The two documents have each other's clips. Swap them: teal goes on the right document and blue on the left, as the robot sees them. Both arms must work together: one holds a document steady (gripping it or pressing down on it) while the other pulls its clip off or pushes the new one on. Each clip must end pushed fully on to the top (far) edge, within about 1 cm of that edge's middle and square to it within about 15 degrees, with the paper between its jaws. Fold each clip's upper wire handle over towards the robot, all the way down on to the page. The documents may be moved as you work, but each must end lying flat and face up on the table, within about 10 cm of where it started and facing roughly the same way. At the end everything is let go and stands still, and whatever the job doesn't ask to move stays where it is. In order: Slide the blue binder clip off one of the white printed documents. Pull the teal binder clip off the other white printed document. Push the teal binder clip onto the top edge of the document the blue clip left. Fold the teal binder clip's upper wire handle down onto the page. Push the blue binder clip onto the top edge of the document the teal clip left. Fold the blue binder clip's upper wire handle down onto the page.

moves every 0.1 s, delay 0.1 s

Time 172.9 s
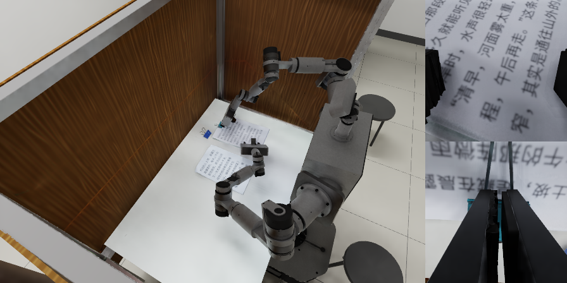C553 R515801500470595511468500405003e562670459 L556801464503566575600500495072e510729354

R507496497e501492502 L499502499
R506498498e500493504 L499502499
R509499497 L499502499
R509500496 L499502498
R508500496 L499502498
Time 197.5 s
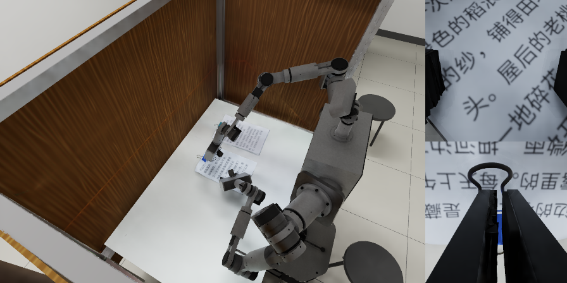C553 R496796434481598508456498410004e558681462 L521802408481578560595500530072e518759295

R503505499
R502505499
R502505499
R502504499
R501504499
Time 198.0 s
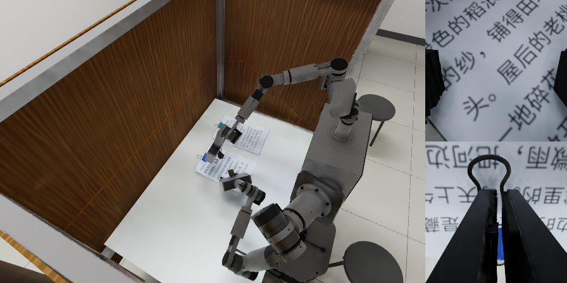C553 R498799433481598508456499410004e558683460 L521802408481578560595500530072e518759295

R501504500
R501503500
R501502500
R501502499
R501503499
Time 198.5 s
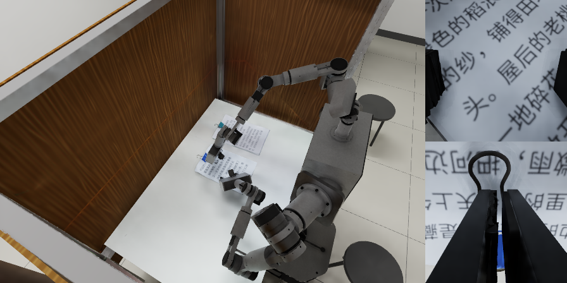C553 R498800433481598508456499410004e559684460 L521802408481578560595500530072e518759295

R500503500
R500502500
R501502500
R501502500
R500502500
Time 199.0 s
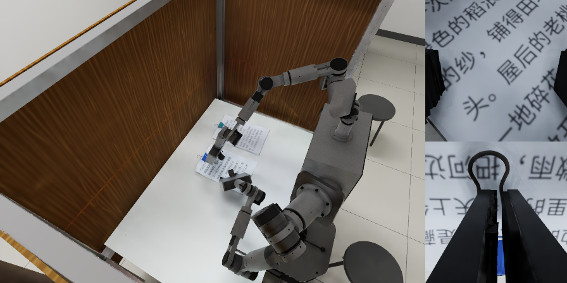C553 R498801433481598508456499410004e559684460 L521802408481578560595500530072e518759295

R500503500
R501503499
R501502499
R500502500
hold
